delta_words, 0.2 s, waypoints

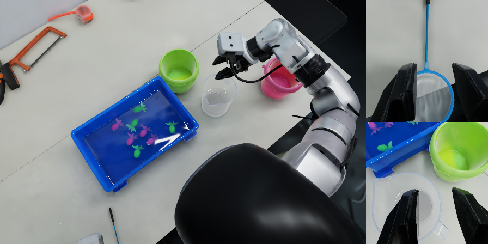R 90 570 332, -68 73 -7, -9 1 100, 36. L -166 678 -111, 3 93 37, 93 -16 34, 37. Camera 726, 0 95 31, 100 0 0

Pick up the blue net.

R right 0 tipaway 0 open 1 L left 2 down 8 away 1 tipaway 0 close 12
